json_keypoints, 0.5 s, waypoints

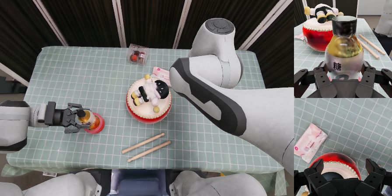R 419 -229 228, 0 0 -100, -94 -33 0, 85. L 303 222 119, 5 -93 -36, -100 -5 0, 61. Camera 116 -46 848, 37 -1 -93, -1 -100 1
{"right": {"points": [419.3, -228.3, 348.4, 468.8, -211.5, 228.4, 369.7, -245.8, 228.5]}, "left": {"points": [297.1, 333.7, 161.6, 262.7, 219.6, 118.7, 343.4, 224.0, 118.4]}}

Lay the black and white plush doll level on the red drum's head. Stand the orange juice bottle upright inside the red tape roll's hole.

{"right": {"points": [419.2, -228.2, 348.6, 468.7, -211.4, 228.5, 369.5, -245.8, 228.6]}, "left": {"points": [296.7, 343.6, 165.9, 249.8, 229.1, 123.3, 354.3, 234.0, 123.3]}}
